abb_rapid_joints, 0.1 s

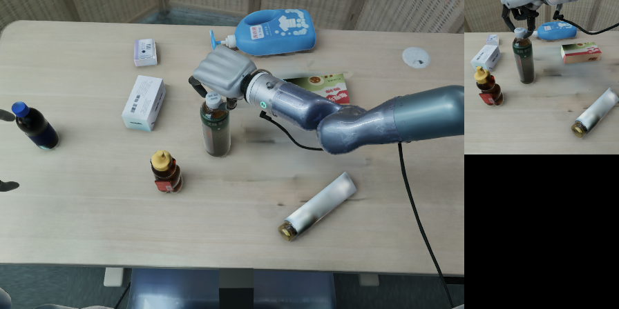R joints 74 -85 15 -87 -51 34 -44, 444 62 201, -22 36 -91, 52 83 20, 30, tips -40 92 112, -60 120 132, -60 81 85, -71 68 75, -75 71 47. L joints -1 -57 -2 -106 89 89 7, 285 391 256, 43 -38 -82, 90 14 41, 99, tips -9 65 137, 0 155 137, 8 93 80, 28 73 79, 49 83 86. Camera 11 7 834, 45 2 -89, 4 -100 0
T_ROB_R: MoveAbsJ [74.0,-84.8,15.0,-86.6,-50.7,34.5,-44.1], vmax, fine, tool0;
T_ROB_R: g_MoveTo 30.5;
T_ROB_R: Set_thumb [-39.8,91.9,112.0];
T_ROB_R: Set_index [-59.9,120.5,131.8];
T_ROB_R: Set_middle [-59.8,81.1,84.9];
T_ROB_R: Set_ring [-70.6,68.3,75.4];
T_ROB_R: Set_little [-74.7,71.2,46.7];
T_ROB_L: MoveAbsJ [-1.0,-57.1,-1.5,-105.9,88.6,88.9,6.6], vmax, fine, tool0;
T_ROB_L: g_MoveTo 99.0;
T_ROB_L: Set_thumb [-8.8,64.8,136.8];
T_ROB_L: Set_index [-0.4,154.9,137.3];
T_ROB_L: Set_middle [7.7,93.0,79.6];
T_ROB_L: Set_ring [27.7,73.0,79.1];
T_ROB_L: Set_little [49.5,83.2,85.6];

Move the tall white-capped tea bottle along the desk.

T_ROB_R: MoveAbsJ [74.0,-84.8,15.0,-86.6,-50.9,34.5,-44.1], vmax, fine, tool0;
T_ROB_R: g_MoveTo 54.9;
T_ROB_R: Set_thumb [-40.1,91.6,112.5];
